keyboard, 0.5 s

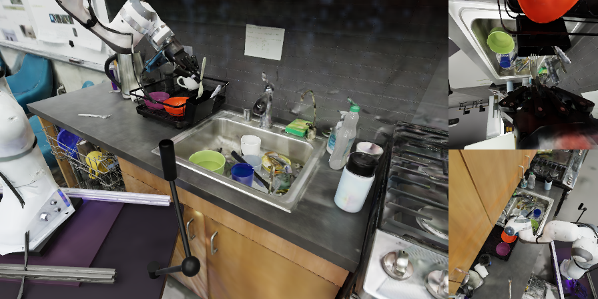R -95 280 920, 67 71 -23, 46 -14 88, 7. Camera 644, 1 54 84, 100 -1 0

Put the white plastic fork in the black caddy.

> a9 f44 w13 x7
